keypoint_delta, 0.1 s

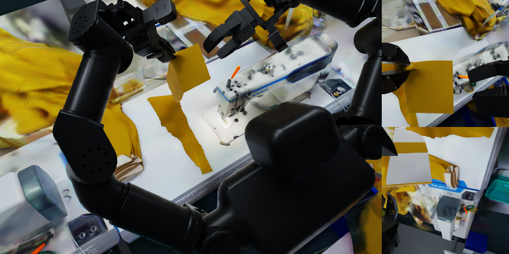R 52 611 623, -71 64 -29, -45 -73 -51, 94. L -61 628 646, 50 81 31, 17 26 -95, 9. Camera 1053, 0 85 53, 100 0 0

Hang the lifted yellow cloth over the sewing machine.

R500500500498497498502503502 L500500500498498508501502492
